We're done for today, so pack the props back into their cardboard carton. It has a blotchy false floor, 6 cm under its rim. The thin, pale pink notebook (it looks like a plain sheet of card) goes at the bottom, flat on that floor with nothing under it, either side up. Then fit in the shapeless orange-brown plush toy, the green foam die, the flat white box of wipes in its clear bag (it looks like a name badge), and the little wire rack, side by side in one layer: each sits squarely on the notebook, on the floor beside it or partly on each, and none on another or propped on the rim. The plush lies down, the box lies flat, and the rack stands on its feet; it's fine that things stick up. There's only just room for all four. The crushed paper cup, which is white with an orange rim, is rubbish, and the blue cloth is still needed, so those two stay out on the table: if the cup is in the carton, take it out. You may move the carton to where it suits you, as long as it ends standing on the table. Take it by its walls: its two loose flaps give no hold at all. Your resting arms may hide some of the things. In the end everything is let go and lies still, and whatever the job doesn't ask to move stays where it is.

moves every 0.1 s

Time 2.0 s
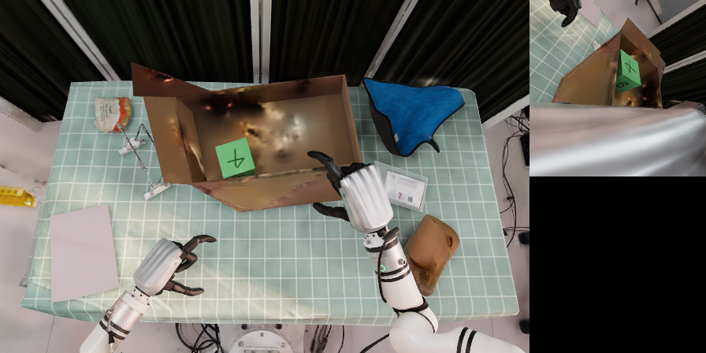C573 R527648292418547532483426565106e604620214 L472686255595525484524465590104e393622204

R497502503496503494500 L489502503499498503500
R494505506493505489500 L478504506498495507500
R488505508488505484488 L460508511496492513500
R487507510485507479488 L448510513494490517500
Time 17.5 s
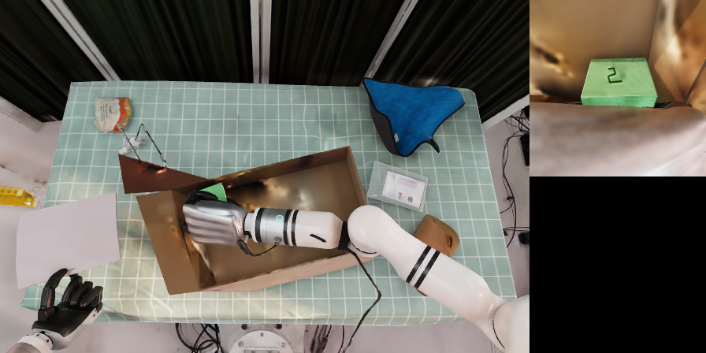C573 R476662283486591540405499469061e579604235 L406670255458499591508600505005e389570182

R499502500500500500528 L494472524501498500500
R500501500500500500522 L496472526500499501500
R500501500500500499506 L498474526499497500500
R500488500 L504474527499500502500
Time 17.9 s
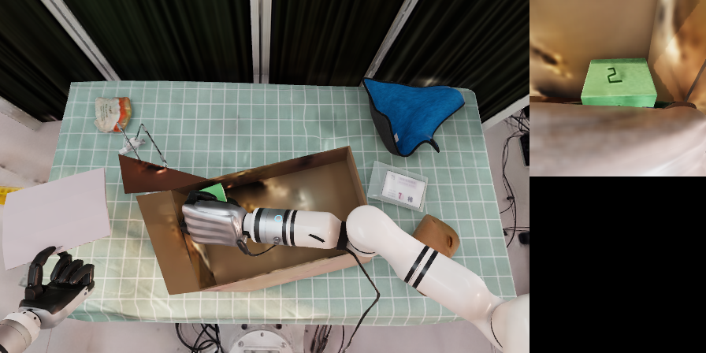C573 R476662283487591539405500469074e579603235 L405659265454500589509599505005e393562183

R500476500 L507476527498499500500
R503467501500503500500 L514477526496500500500
R506466502498505499500 L518480524495500500500
R524475507495513498500 L526484519493499499500
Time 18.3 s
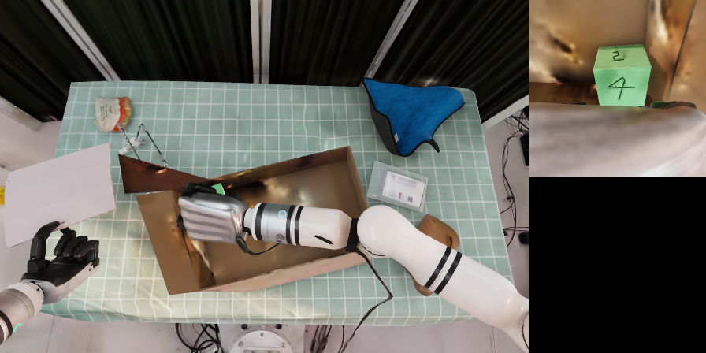C573 R477651283489592538404500472074e581595234 L409652274453504588509600500005e394560184

R540486511492519497500 L534483518493501500500
R557500516490525497506 L549481516492503500500
R564505518489529498506 L559481513491503500500
R568508517488531500508 L568481509491504500500
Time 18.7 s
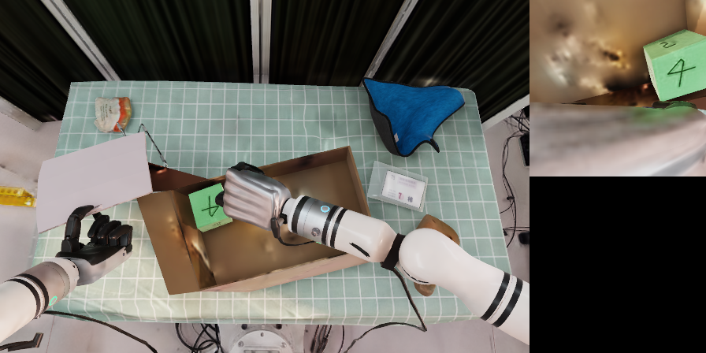C573 R497649287501597525400500505076e591584227 L427645280453515587510599488005e400557193

R568506517489531502507 L569484505491504500500
R569504516489532503508 L570486501491505500500
R569501515489533504506 L569487499491505499500
R568501514489534505507 L569490496491504499500
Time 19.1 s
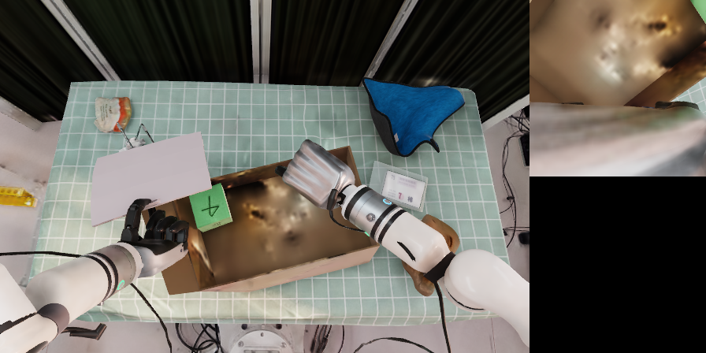C573 R527650294503600505415500553083e600577218 L457638281457528586511596474005e410557211

R567503513490534505506 L569491494491503499500
R565509512492534506508 L570493493491503500500
R565513511493534506506 L569494492492503500500
R564522509494534506507 L569496491492502500500
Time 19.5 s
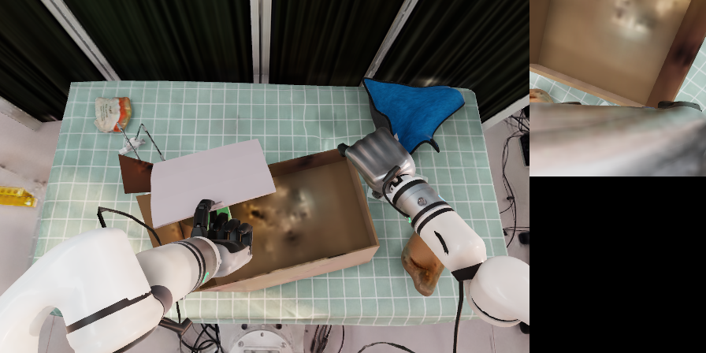C573 R553654298493600494450501587089e603575214 L484635279459538583511592464005e428558224

R562528509495534506506 L568498490492502499500
R558537508496532506505 L568500489493501499500
R555541508498530505500 L566503488493500500500
R551548506499528503500 L553508489494501501500
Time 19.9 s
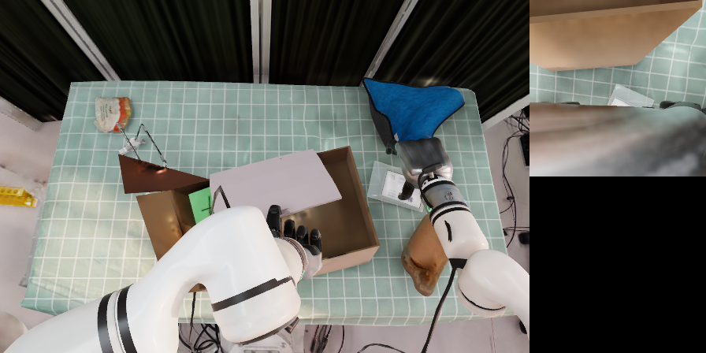C573 R576668302481598496492502600091e605586216 L510634276460546579513589455005e450562230

R548550505500526502500 L538513491495501501500
R541553503501523502500 L517522496497500501500
R537555503502521501500 L505528499
R524547501501514500500 L498520500
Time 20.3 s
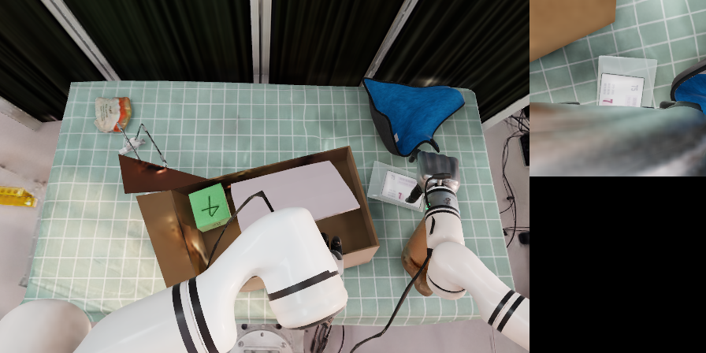C573 R592689303478597505524501597091e604604220 L517642274460548578512587452006e459566231

R513537499501509500500 L499507500
R505518501501504500500
R502507499
hold
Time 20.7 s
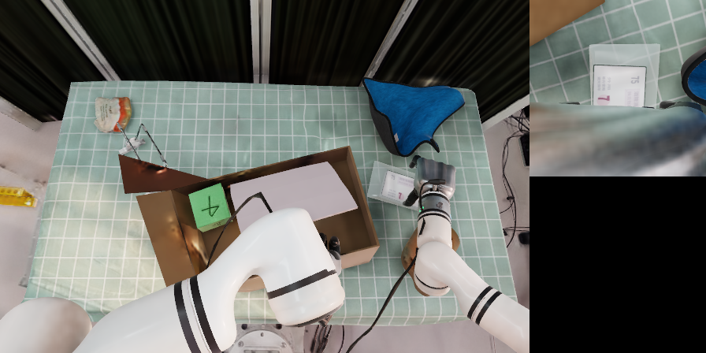C573 R594696303478597506529500596091e602611220 L517643274459548578512587452006e459566232

hold
hold
R500510500 L499509502
R500521500 L499519503499500500500
R499525498 L498526504
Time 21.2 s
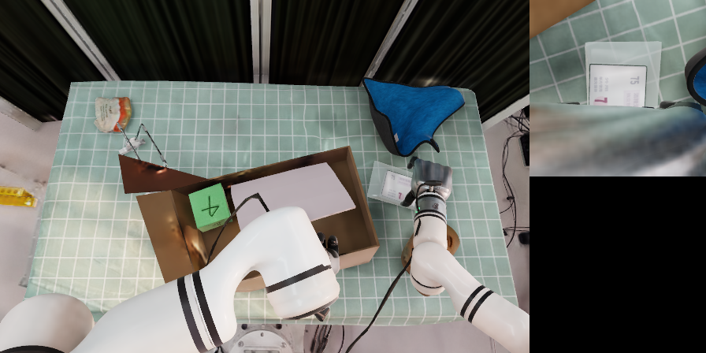C573 R594701304479597507529500596091e600614220 L517647275459548577512587452006e459568233

R500522499 L498526504
R500517500 L498521504
R500515499 L499516503
R499508499 L500510500499501499517
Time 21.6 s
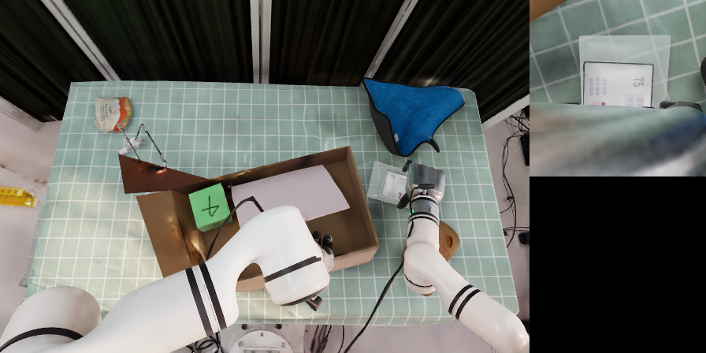C573 R594707304479597507529500596091e598619220 L517655276460549577512587451006e459572235

R500503499 L500506497498502499517
R500501499500500500460 L500503497497502500529
R500501499500500500460 L502502496497502500521
R500501499500500500460 L502503496496504499529
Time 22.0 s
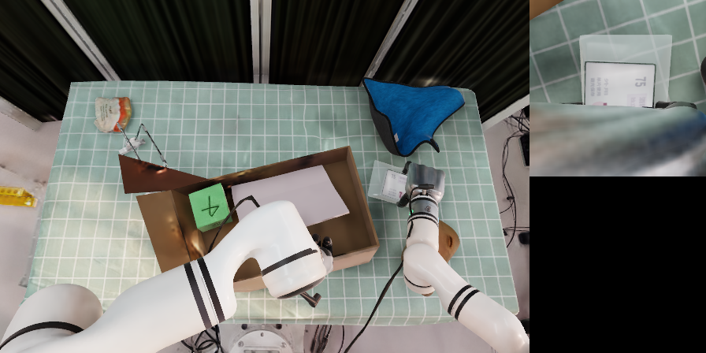C573 R594707304479598507529499596076e598619220 L517656275462551577511585449027e459573235

R500502498499500500460 L503504496495506499521
R500502498499500500460 L501504497494505500529
R500502499500500500460 L502504496494505500522
R500492499 L502503496494506499530
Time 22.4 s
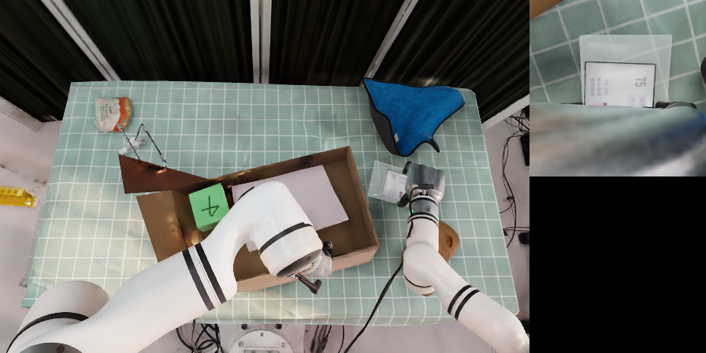C573 R594706304479598507529499596074e599619220 L518657274470557576506581442066e460576236

R500482499 L503503496495506499522
R500474501500500500460 L502504497495505500529
R501470504501500500460 L503504496494506500521
R500480504501500500460 L502502496496503500512
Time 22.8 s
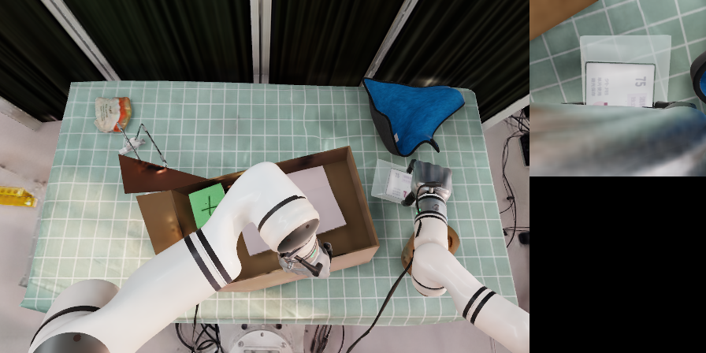C573 R594699303479597506529501596073e601613220 L519658274476562575502577436097e462579237

R501491503 L501501497
R499497502 L501491499
R500497503 L500482500
R500497503 L501472499503501499500
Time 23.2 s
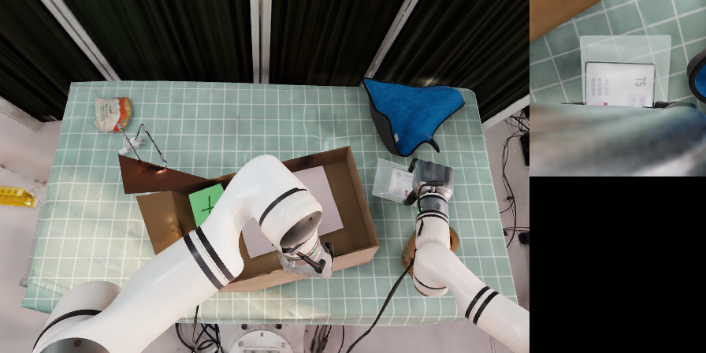C573 R594698303478597506529501596073e601612220 L519654273476563574502577436097e462578236

R500497503 L500467498506501500500
R500497502 L501469497508501500500
R500498501 L501474497508500500500
L501485499505501500500
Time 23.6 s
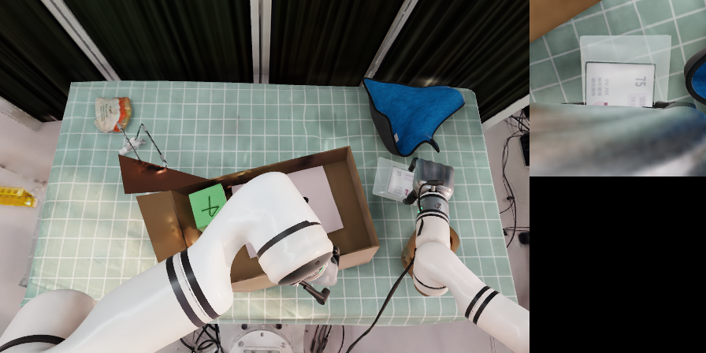C573 R594697303479598506529500596073e601612220 L519643272476556580502582443097e459570234

L500494501
hold
hold
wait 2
R499486500 L495499505503507499500
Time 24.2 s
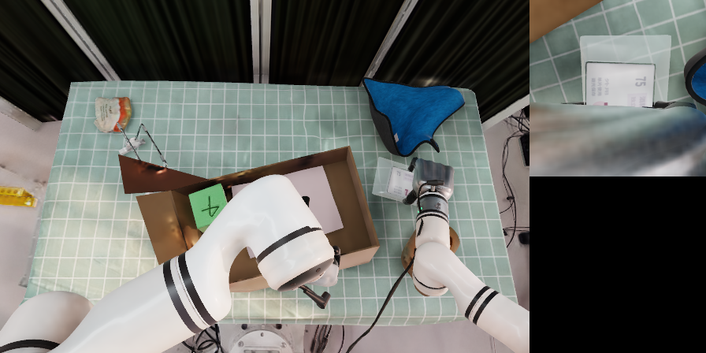C573 R594697303479598506529500596073e602610220 L519642272479554581501583445097e457569233

R498473500500499501490 L490498510507514498500
R493453501501498502490 L480497517512523497500
R487442498500497503490 L476495521515530496500
R478436498501495503490 L470495524517531498500
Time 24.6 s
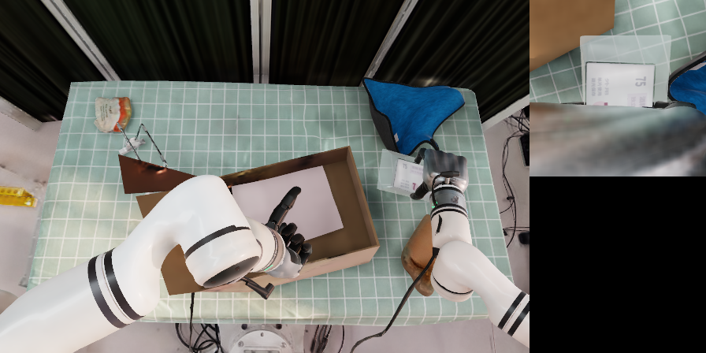C573 R591681303477597505526501597073e604598219 L514642278509542590488591459097e444568234

R474438496501494504490 L470495525518531498500
R465444493500493504490 L469497523519532500500
R459447493500493504490 L467498523519531501500
R448461491500491502490 L468498521519530503493
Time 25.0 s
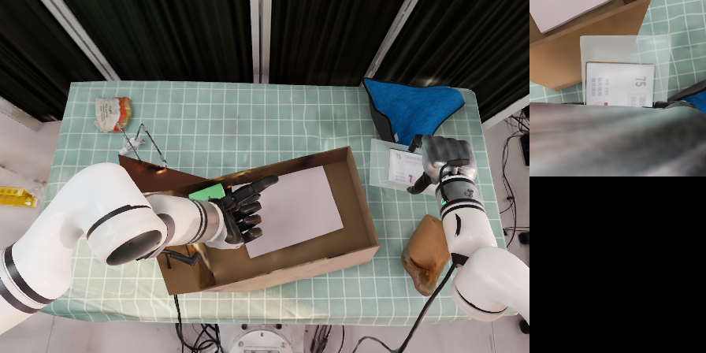C573 R575655300471596503515501599073e602579217 L501640287559515580475597500097e424572232

R443473489500490500490 L467498520519530503493
R436489485499489499490 L467499518519530504491
R435497485500490498490 L465501518519528505493
R433503483500490497490 L465501516520529506491
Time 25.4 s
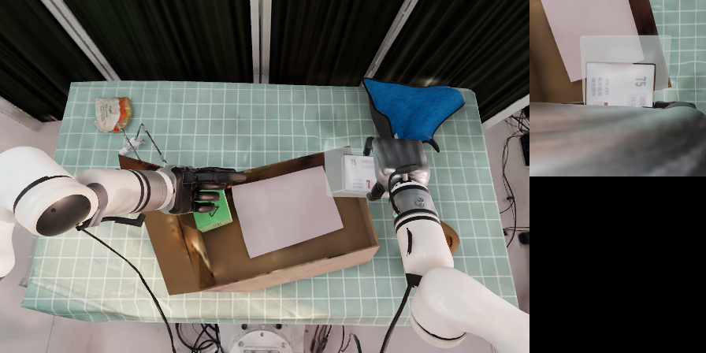C573 R550650295473596500501501600073e592576223 L488640294589502545478589540088e413578229

R434503483500490496490 L465502515520529507494
R435501482500490497490 L466503515521527508492
R435499481500490498490 L466503513521527508500
R440501483500491498490 L466504512521527509493
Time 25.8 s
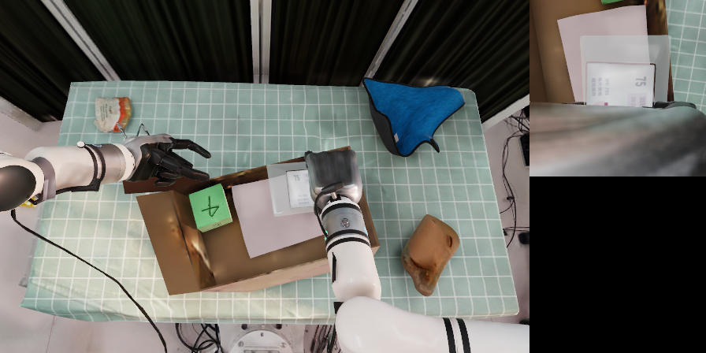C573 R526650289477597497488501599073e577577231 L475641298600506508491572569077e408583228

R443505485501491499490 L467504513521526509495
R463516489500494499490 L469505512521525510493
R481525495 L469505512521524511500
R495530499 L469506512521524512493
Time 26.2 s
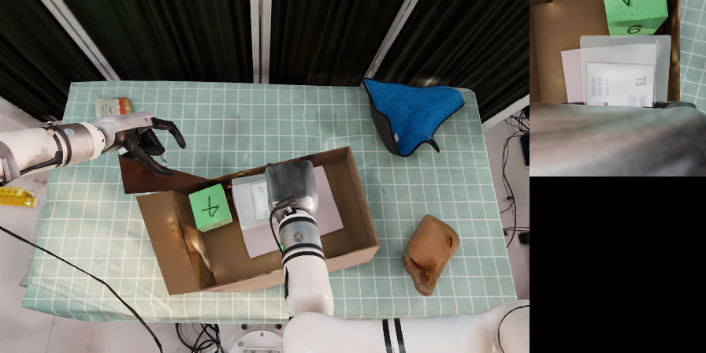C573 R509657285478597495480500598073e564582235 L460644303590530469517542589064e406590227

R495530499 L470506512521523512500
R497528500 L473507512521522513493
R499527500 L473508513522521513500
R500521500 L475509513521520513500
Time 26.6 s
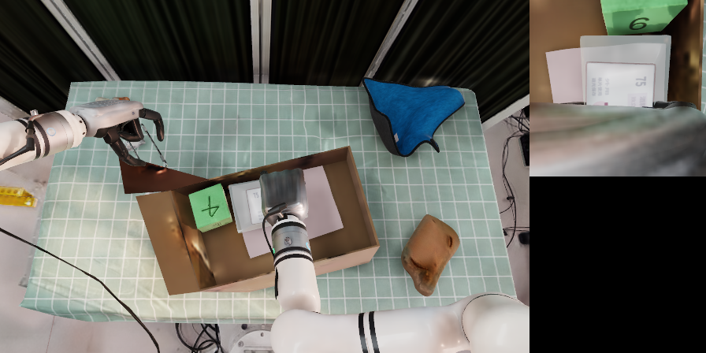C573 R507667285478597495480500598072e561589237 L447647308567560456542519589053e404595226

R500517500 L475510513521519513500
R501509500500500500519 L478510513520519514500
R502504500500500500519 L478512513520517514500
R502503499500500500516 L480513513520516513500
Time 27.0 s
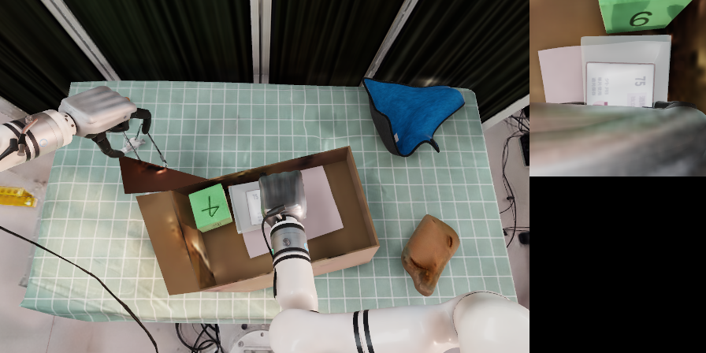C573 R507670285478597496479499598075e560592238 L437652314538585464563505577053e402600224

R501503499 L480515513519515513500
R501503499 L483517512518514513500
R502502499 L484519512518513512500
R501502500 L486524511517512511500
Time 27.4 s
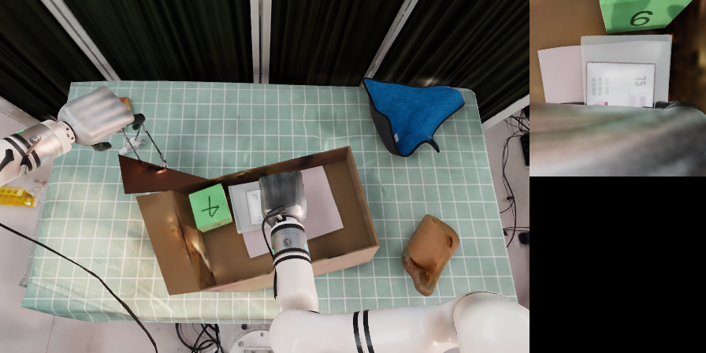C573 R507670285478597496479499598076e560592238 L429659320512598485579500562053e401609222

L488528510515510510500
L494528505510506507500
L498526502506504503500
L500515501503502501500
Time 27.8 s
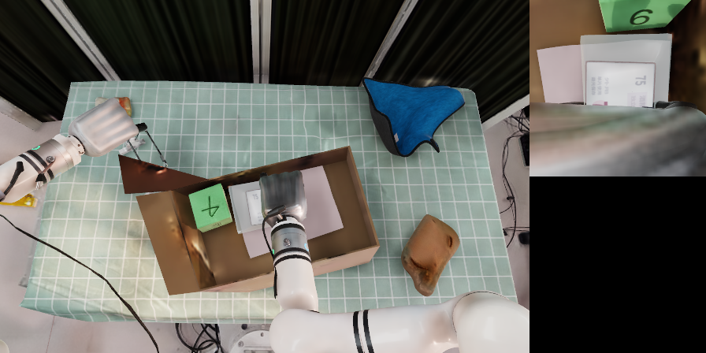C573 R507670285478597496480499598076e560592238 L426669322500600499584500554053e402617220

L502506499
L502500500
hold
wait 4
R502489499 L500509500
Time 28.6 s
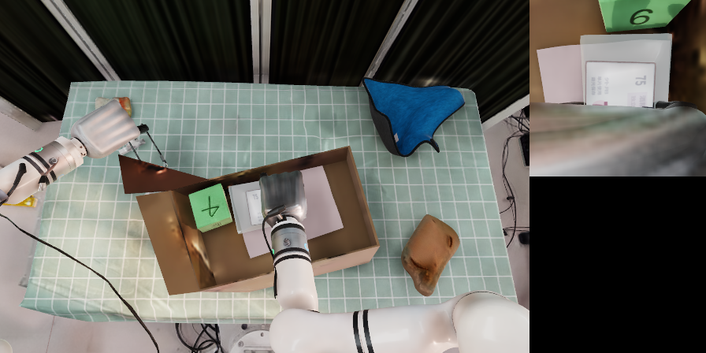C573 R508670285478597495480500598076e561591237 L426670322501600499584500554053e403619220

R504477500 L500519500
R508468500500499500500 L502522499
R511466499500497499500 L504518500
R528472493498492498500 L503513501
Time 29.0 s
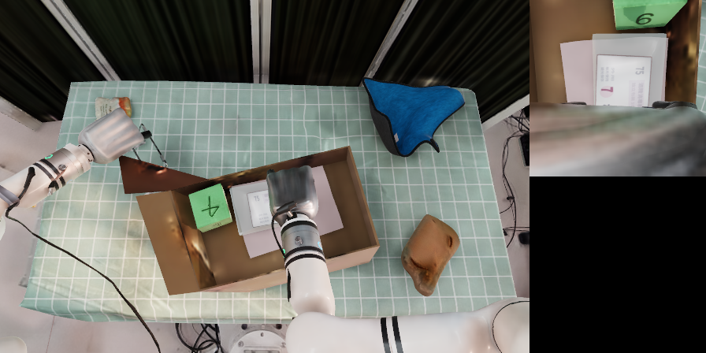C573 R513659283481598493475502597076e569583234 L425678322501600499584500554053e405622221

R544479488497487497500 L502512501
R558486486497486497507 L503506500500500499460
R560490486498485497507 L504501500500500499460
R562491491500484496509 L502499501500500500477
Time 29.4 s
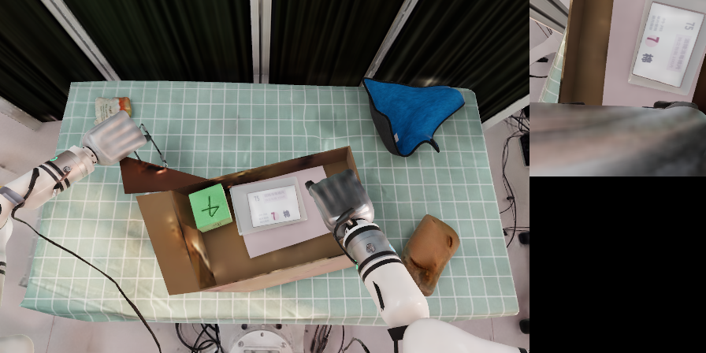C573 R535655278489598485455508589081e595573219 L426680322501600499584499554005e406623221

R563492495503484496508 L500500500500500500495
R564495501507485495510
R564498503511485493508
R564506502514487491510 L500490500
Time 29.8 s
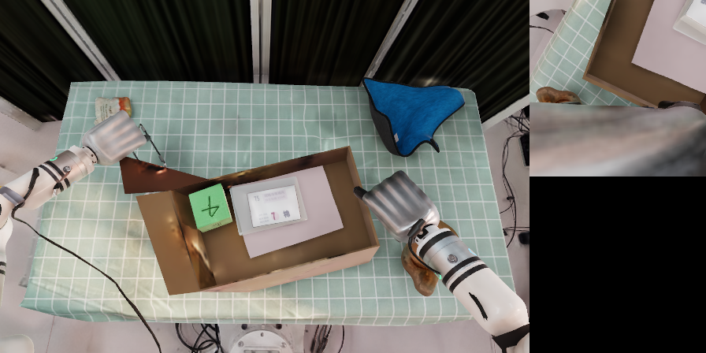C573 R560654278500600495438504578090e612573194 L426680322502600498584499554001e406623221

R564514498515488490508 L500480500
R559523492514490490507 L499473502
R557527487513492490505 L498473502
R552532483512493491500 L498483501
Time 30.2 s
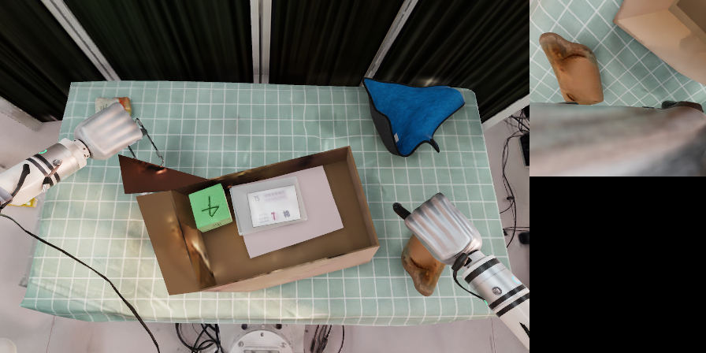C573 R584664274514598515427500568095e622597171 L427671322502600499584499554001e403619220

R550535481511494492500 L498493501
R545539480510495493500
R541540481509495493500
R527535486506496495500
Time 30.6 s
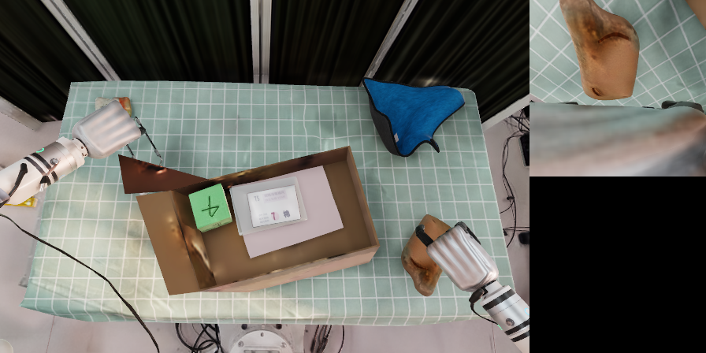C573 R601680266524592530422500562095e616622155 L426670322501600499584500554001e402619220

R515529491504498497500
R505514497
R503504499
R502498502
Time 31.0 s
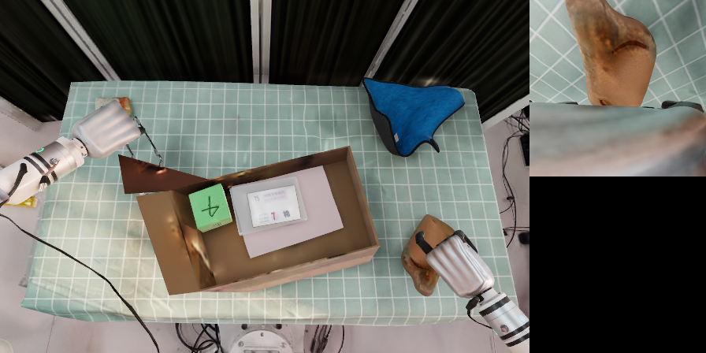C573 R603685264525591533421500561095e612629154 L426670322501600499584499554001e402618220

R502499502
R502499501
R501499501
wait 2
R500509500 L505492507499496501500
R500518500 L510484514498492501500
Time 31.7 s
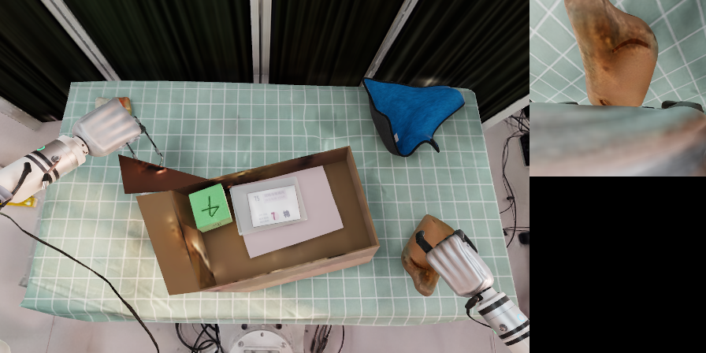C573 R604687265525591533421500561095e611630154 L427669323502600496581500558001e403617221

R499526499 L523479530499488502500
R497529498499499501500 L532480542498484503500
R497525498 L537481544499483504500
R497518499 L537480541500483505500
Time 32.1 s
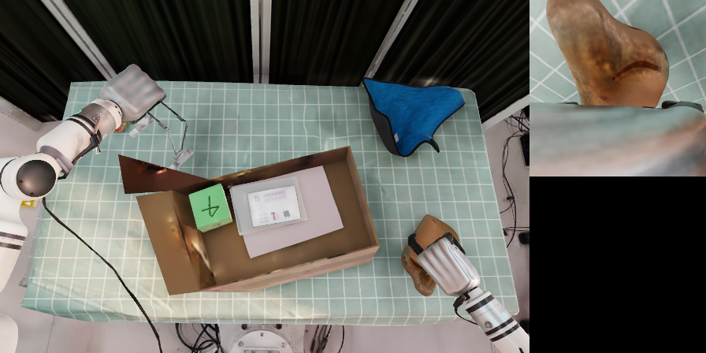C573 R604697265525591533421500561095e609636157 L440662337505599491564504577001e414606232

R498513500 L534479532501484506500
R498512499 L535475526501484506500
R499508499500499500460 L533468514501485507500
R499503499500499500460 L534464503500485506500
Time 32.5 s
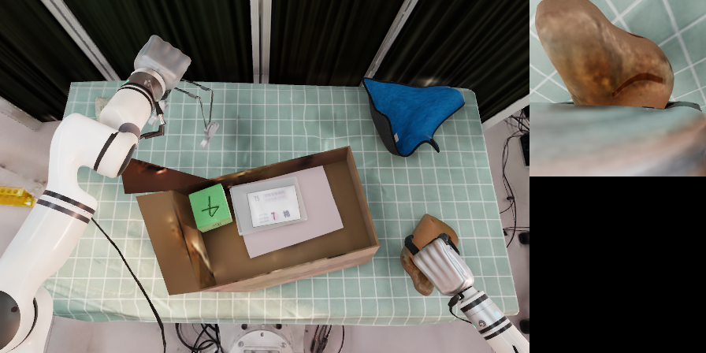C573 R603700265524591533420500560089e607638158 L455652345504600491542507591001e434593240

R500502499499500500460 L532459486501486507500
R500502499499500500460 L531454473502485505500
R500490499500500500460 L525453462503487507500
R500479499 L522452458504487506500
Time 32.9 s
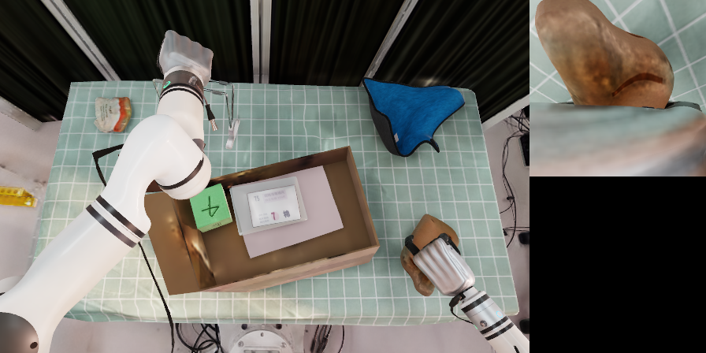C573 R603698264524591533420499560089e608637157 L467636333502600493521506598001e445578238

R501472500 L521458452503489505500
R503472500 L522461449503489503500
R502483500 L522468445503489503500
R502494500 L524473443503490502500
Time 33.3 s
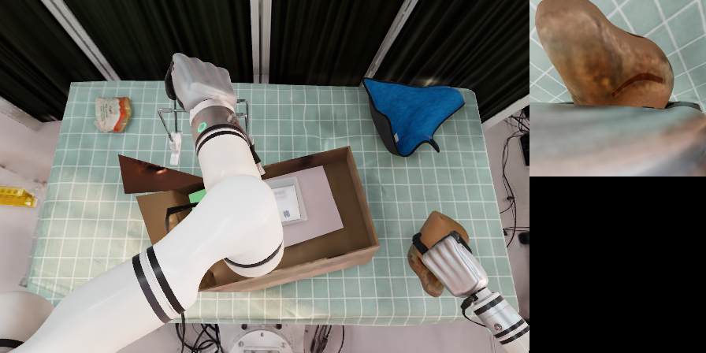C573 R603689265524591533420499560089e611632155 L477623311500600497505503600001e454567233

L526482440502490501500
L527486440502490501500
L529494439501490501500
L530501439501490500500
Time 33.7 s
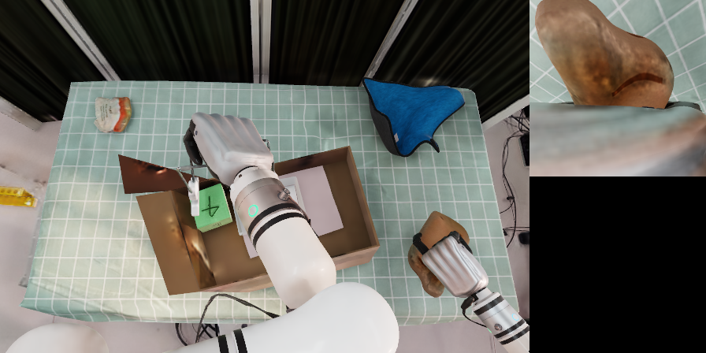C573 R603689264524591533420500560089e611632155 L486618290501600500491500600001e465562227

L530509441500491500500
L529515443500491500500
L521520457500493501500
L513522471500495501500
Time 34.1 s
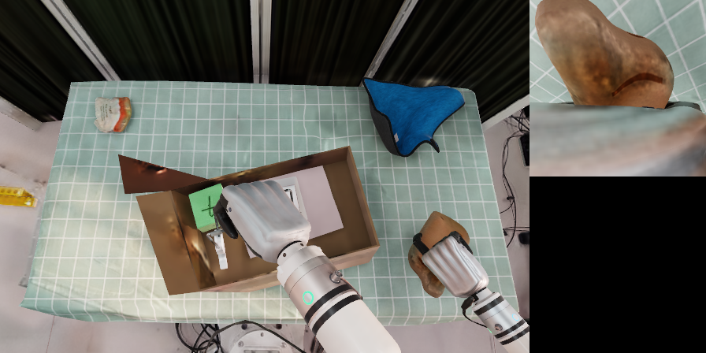C573 R603689264524591533420500560089e611632155 L497625268502600501477500597001e481565219

L505514487
L501504496e505499494
L500499500e502496495
L501498500
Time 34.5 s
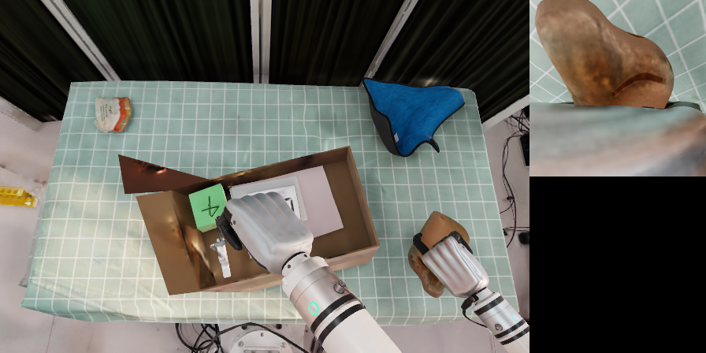C573 R603689264524591533420500560089e611631155 L498628265502600501476500597001e484566218

hold
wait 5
R498488501499498500490 L500509499
R495477503499496500490 L500518499
R486462509500491500490 L500526498
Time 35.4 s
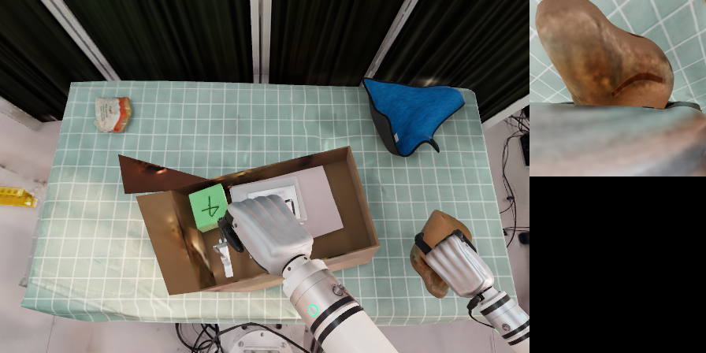C573 R602683265522592532418500557089e614627156 L498631265503600502475499597001e485567218

R478453513500487500490 L500528498
R470447517501484501490 L500525497e507507498
R466449518501483501490 L499523498e506505497
R462451519501482501490 L500517498
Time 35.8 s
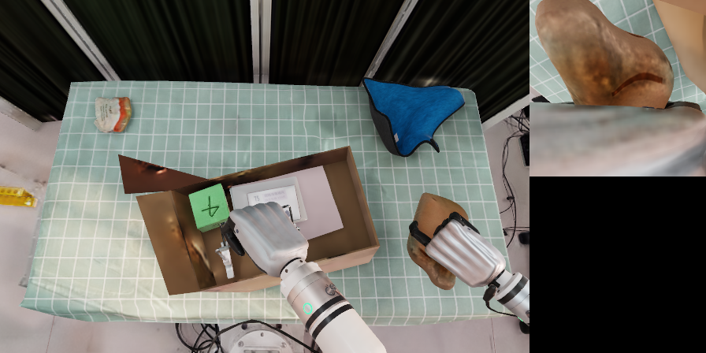C573 R590664271513592536408498538089e620616166 L498640265502600502475499597001e487570218

R461453520501482501490 L500514498
R457456520501481502490 L500508499499501501530
R454459519501481502490 L500504499499501501530
R447469517501481500490 L499502500499500500518
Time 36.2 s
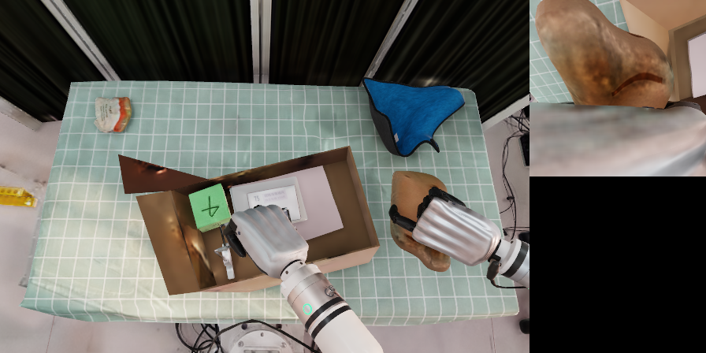C573 R573647279501592538401495514089e621609184 L498643264502600501476499597022e487571218

R443478516501481499490 L499502500499500500505
R439488513501481498490 L499491501
R438492512501482498490 L500479501
R440500510501482498490 L495471501e492478492
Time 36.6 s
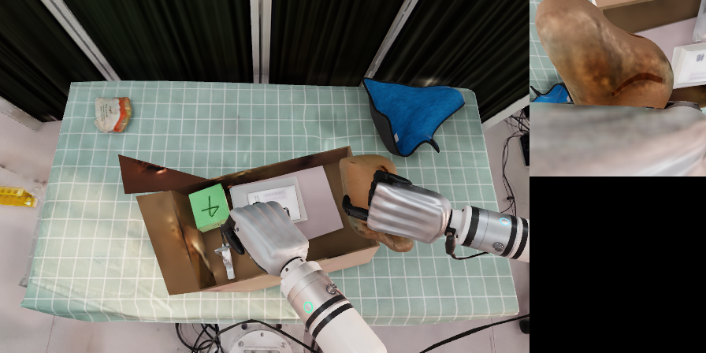C573 R549642285493592539401497489089e615607203 L498638265501600500476500597023e485568218

R444506509502483498490 L490470499e487474492
R462515505502488498490 L470476494
R477520502501493499490 L454482490
R492515501500497499490 L442487488499500500500
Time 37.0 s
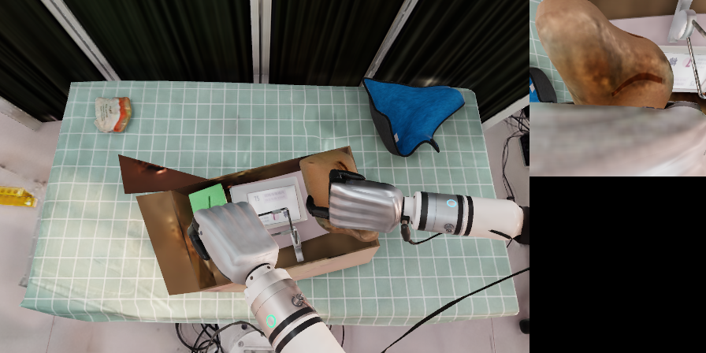C573 R536647287490591540403500475089e608609214 L485629262502600501477500597023e475557217

R497506499 L441489488
L453491489
L466492491e473482490
L484496496e488489491
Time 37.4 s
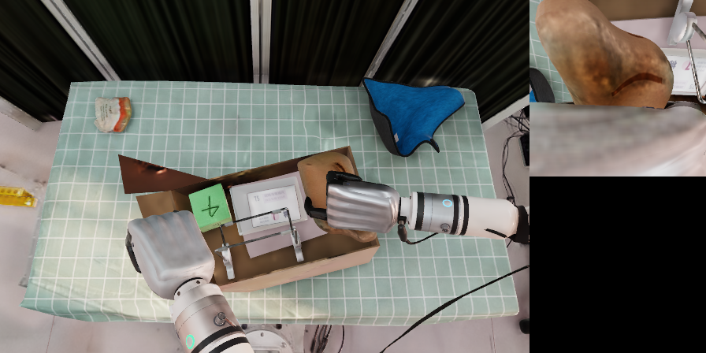C573 R535648287489591540403500474089e607610215 L468626258502600500476500597023e460549216

L494498499
hold
hold
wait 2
R500508500
